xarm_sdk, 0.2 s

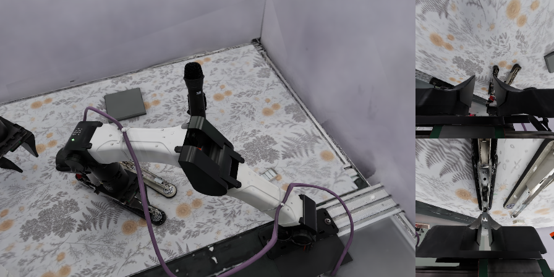R 192 54 55, -11 -11 -99, 69 -73 0, 12. L 367 296 141, 11 11 -99, 71 -71 0, 46. Camera -124 -19 729, 55 -19 -82, -34 -94 -1
right.set_servo_cartesian([192.0, 53.5, 55.4, 179.7, 8.9, 43.4])
right.set_gripper_position(109)
left.set_servo_cartesian([367.0, 295.6, 141.2, -179.9, -9.1, 45.1])
left.set_gripper_position(435)

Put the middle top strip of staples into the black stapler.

right.set_servo_cartesian([193.2, 53.1, 54.9, 179.9, 8.5, 43.3])
right.set_gripper_position(67)
left.set_servo_cartesian([367.0, 295.3, 141.3, -179.9, -9.0, 45.1])
left.set_gripper_position(436)
